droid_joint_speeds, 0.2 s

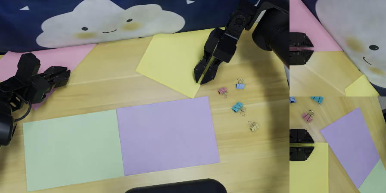R joints -66 -37 87 -47 -19 -48 92, 414 -191 20, -43 32 -84, 57 82 2, 9. L joints -10 52 -14 -110 25 50 -35, 489 239 21, 46 -47 -76, -72 -69 -1, 9. Camera 156 25 1018, 22 -3 -98, -13 -99 0

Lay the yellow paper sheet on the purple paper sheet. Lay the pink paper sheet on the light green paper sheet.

[-0.03, -0.08, 0.00, -0.18, 0.00, 0.11, -0.01, 1.00, 0.01, 0.02, 0.04, -0.06, 0.03, 0.06, 0.00, 1.00]
